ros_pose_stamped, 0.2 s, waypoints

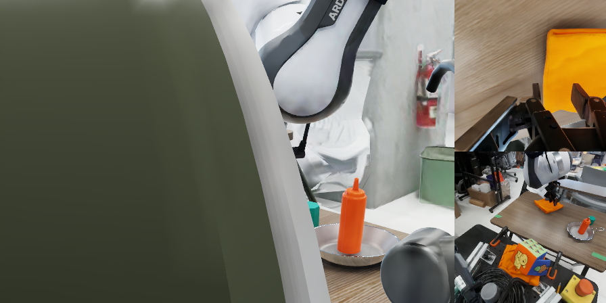R 679 50 76, 32 -16 -93, 45 90 0, 39. Camera -3 577 370, 75 -63 -23, -64 -77 0
pose: {position: {x: 0.6795, y: 0.0498, z: 0.0756}, orientation: {x: 0.225, y: 0.957, z: -0.041, w: 0.177}}
gripper: {position: 0.0390}

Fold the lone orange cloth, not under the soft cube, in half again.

pose: {position: {x: 0.6902, y: 0.0490, z: 0.0685}, orientation: {x: 0.228, y: 0.955, z: -0.045, w: 0.184}}
gripper: {position: 0.0394}
